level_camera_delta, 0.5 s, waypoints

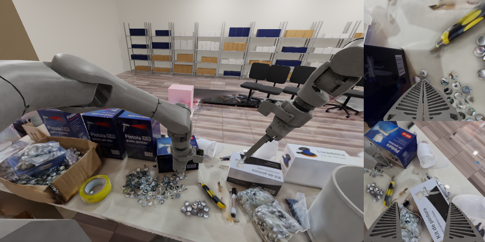R 315 412 476, -22 94 26, 76 0 65, 119. L 4 611 500, 1 98 21, -7 21 -97, 0. Base. Camera 635, 0 51 86, 100 -1 0

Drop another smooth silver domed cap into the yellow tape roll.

R500500500500500500500 L500506500500499501500 B500500500
